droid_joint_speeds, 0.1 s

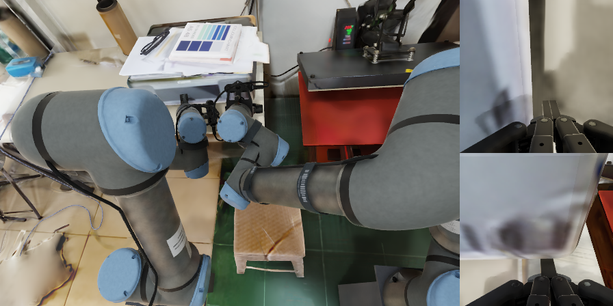R joints -26 -121 -105 -18 46 53, 573 98 228, 76 -2 -65, -1 -100 2, 0. L joints -90 -115 -134 29 112 88, 575 332 219, 71 38 -59, -63 -3 -77, 1. Camera -4 3 936, 47 17 -87, 8 -99 -15

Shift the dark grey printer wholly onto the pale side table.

[0.00, 0.00, 0.01, -0.01, 0.00, 0.01, 1.00, 0.01, 0.00, -0.01, 0.00, -0.01, 0.01, 0.98]
